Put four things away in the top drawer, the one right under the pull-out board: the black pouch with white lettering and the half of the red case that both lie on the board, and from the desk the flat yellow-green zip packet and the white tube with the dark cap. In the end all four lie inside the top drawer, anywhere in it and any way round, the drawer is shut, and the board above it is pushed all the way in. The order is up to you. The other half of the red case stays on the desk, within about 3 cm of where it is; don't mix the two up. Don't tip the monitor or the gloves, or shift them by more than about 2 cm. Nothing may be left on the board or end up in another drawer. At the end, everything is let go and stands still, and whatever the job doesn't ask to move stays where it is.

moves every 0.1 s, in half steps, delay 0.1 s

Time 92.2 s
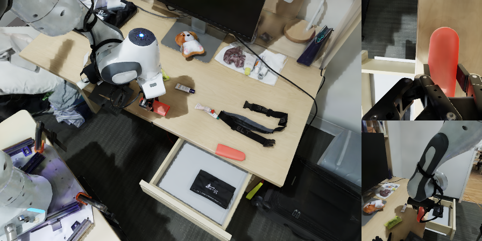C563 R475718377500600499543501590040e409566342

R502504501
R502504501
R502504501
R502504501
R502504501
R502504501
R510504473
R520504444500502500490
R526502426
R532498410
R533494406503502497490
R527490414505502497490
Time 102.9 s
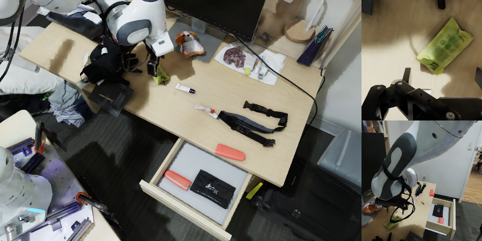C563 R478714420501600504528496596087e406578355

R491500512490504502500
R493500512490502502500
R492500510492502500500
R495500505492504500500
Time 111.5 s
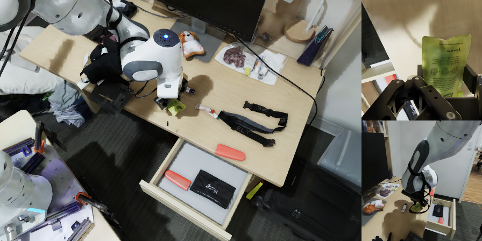C563 R493720377502600500573498568056e413574349

R528486419509488496490
R529488423509488496490
R529488421507488496490
R530488419507488496490
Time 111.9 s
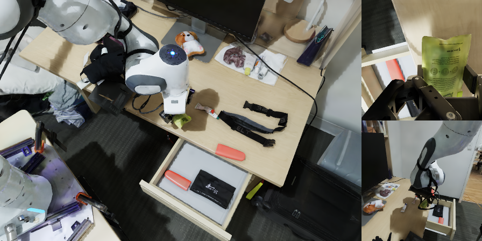C563 R498720364502600502570497571056e418572344

R531488423507488494490
R533488420509488494490
R532488419509488494490
R533488420507488494490
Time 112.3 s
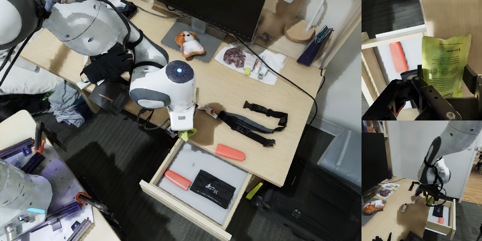C563 R503719351503600503566496575056e423570339

R534488418507488494490
R534488418507488494490
R533488422507488494490
R535490420507488494490
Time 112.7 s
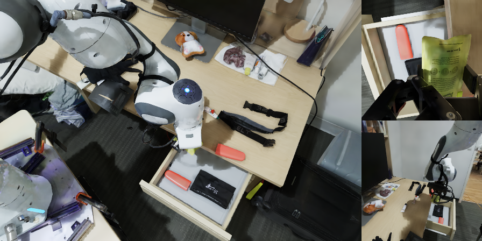C563 R507719337503600505563495578056e428569333

R536492418506488492490
R535496422506488492490
R538510423506488492490
R543524428506488492490
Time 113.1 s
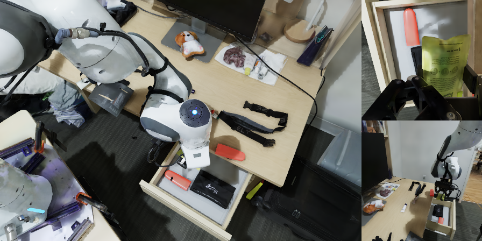C563 R511719325503600507558493581056e432569328

R545534436504490493490e549532480
R550558449503492493490e558554493
R551580461501492494490
R547594475501492494490
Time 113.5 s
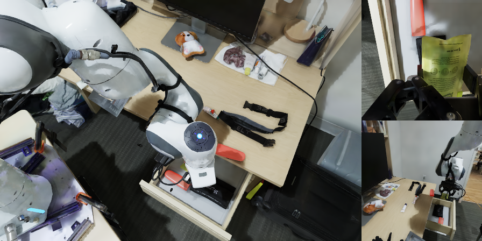C563 R515725316504599510555490583056e439574324

R545606483499494494490
R546612487499494494490
R545608491499496494490
R548610493498496492490
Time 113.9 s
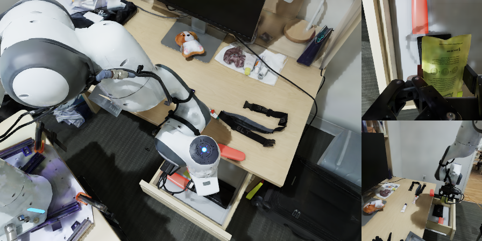C563 R517737315503599510554490584056e446583324

R548610493498496492490
R545606491498496492490
R545608491498496492490
R545610491500496492490
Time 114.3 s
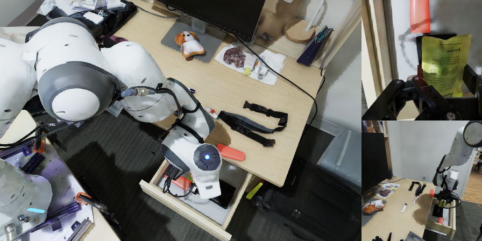C563 R520751315503599510552490585056e453595324

R545608491500498492490
R543602490500498492490
R542592488500498492490
R539580491500498492490
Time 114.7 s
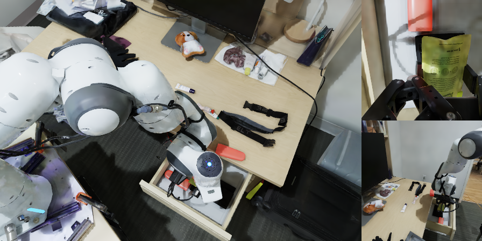C563 R523764315503599511552490585056e457606323

R537568491500498492490
R533556492498498492490
R531548493498498492490
R527536494498498492490
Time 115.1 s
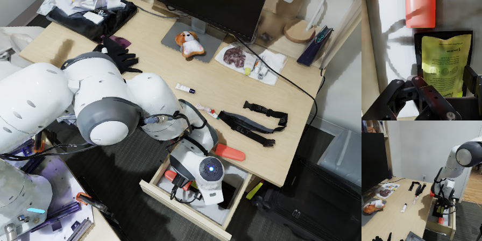C563 R525772315503599511551489585056e459614323

R525532492498500492490
R522530491498500492490
R521530491500500492490
R520530489501500494490
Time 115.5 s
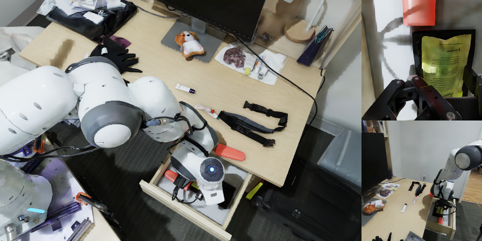C563 R526774315503599511550489586056e460618323

R520528489501500494490
R520526489499500494490
R517520492499500494515
R515516492499500494515
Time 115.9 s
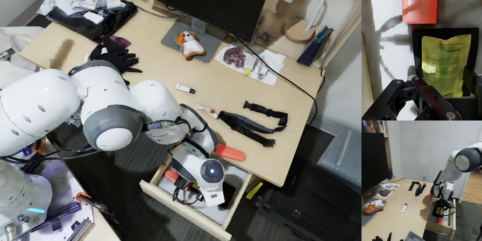C563 R527776315503599511551489586056e460620322

R515514492499500494515
R515512492499500494509
R513512493
R510512491
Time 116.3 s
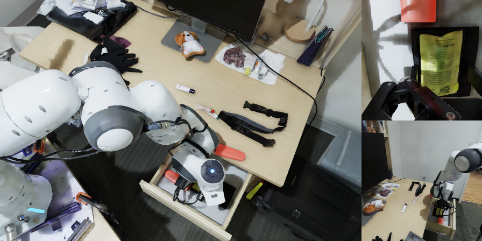C563 R528777315504599511551489585071e460621322

R507510494
R505506497
R504502499
hold
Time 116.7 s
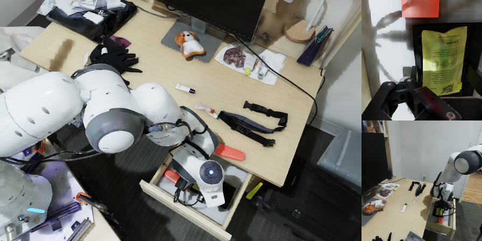C563 R528779314506599510550488586071e460622322

hold
hold
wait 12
R491448498
R486400495
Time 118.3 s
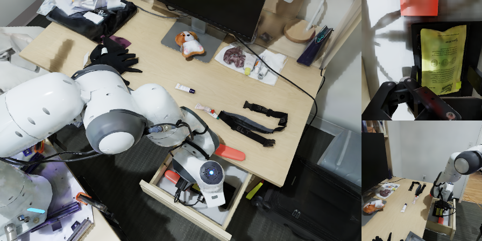C563 R529778314506599510550488586071e460619322

R478356495
R472328494
R461316493499498504500
R456364496497496507500
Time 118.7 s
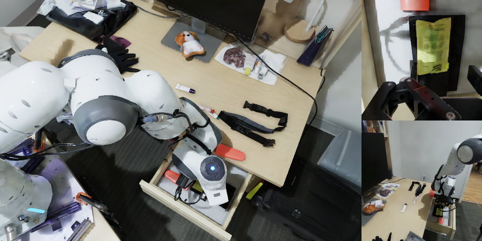C563 R530758313509599510550486585071e457606322

R450368495498496509500
R447368494498498509500
R449354491496498509500
R448344516496500509516
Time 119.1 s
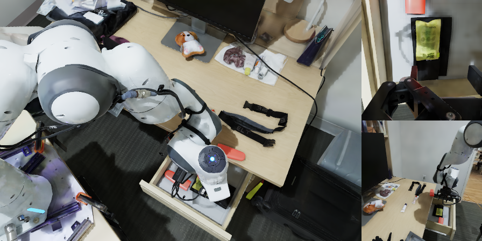C563 R527739312508599510548488587071e449588324

R446342541498500509516
R444376568498500509513
R445414583498500509500
R450446584496500507500
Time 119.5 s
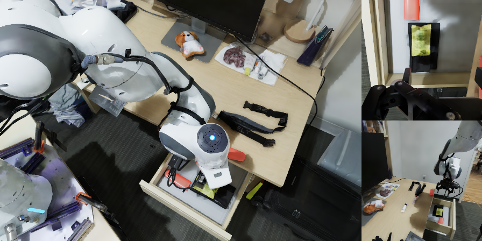C563 R523719321507599510546488588087e439574326

R457470582494500508500
R465484580492500508500
R473488578494502508500
R477488579493502506500
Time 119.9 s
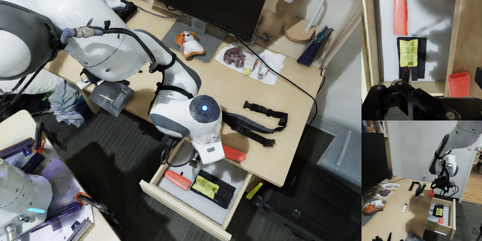C563 R518716335505599509545490589087e432571331

R482486582493502506500
R487486585493500506500
R490486589493500506500
R492486588493500504500
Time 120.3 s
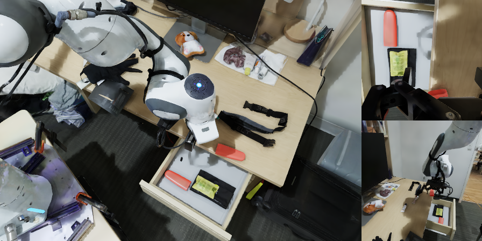C563 R514715349504600508544491590087e427571335

R493490586493500504500
R493492584491500504500
R495496583491502504500
R497498583489502505500
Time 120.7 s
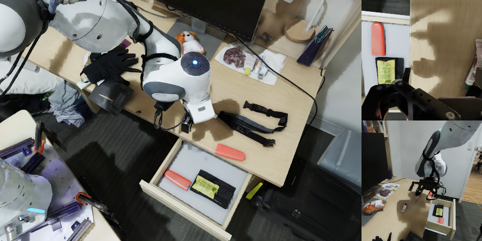C563 R511712365503600508542492590087e423571340

R499500584488500503500
R500502586488500503500
R502502586488500503500
R502502586486500503500
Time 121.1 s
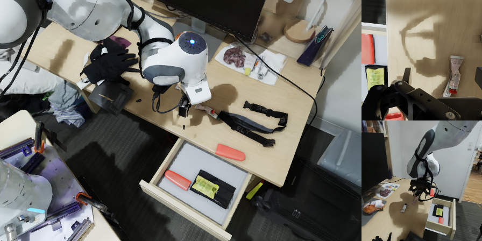C563 R508711380501600507541493591087e420574344

R502502586486500501500e482546554
R503502582486502501500
R505504558488502501500
R509506547488502501500
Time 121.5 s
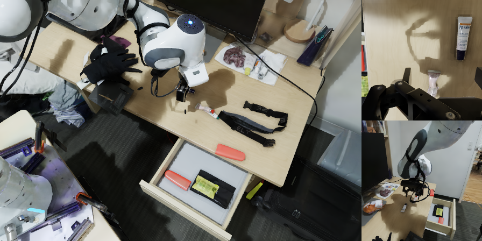C563 R506710392500600506540495592087e419576348

R511504537487502499500
R510502535487502499500
R510502533487502499500
R507502529490502500500
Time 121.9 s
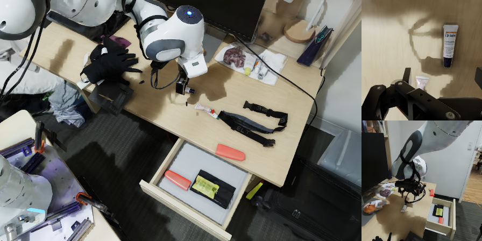C563 R506710398500600505539495592087e418579350

R507504523490502500500
R508504517490502500500
R508504515489502498500
R506504517487502499500
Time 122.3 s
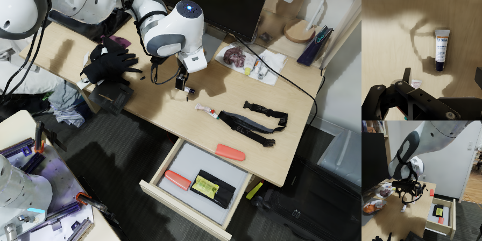C563 R506710401500600505539496592087e418580352

R506504517487502499500
R507504511489502498500
R507504504489504498500
R508504498490504500500
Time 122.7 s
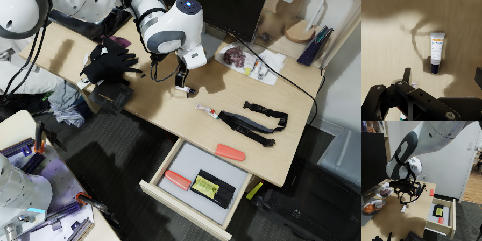C563 R505710404500600504538496592087e417581352

R510504498490504500500
R510504498490504500500
R510504498489504498500
R508504498491502498500
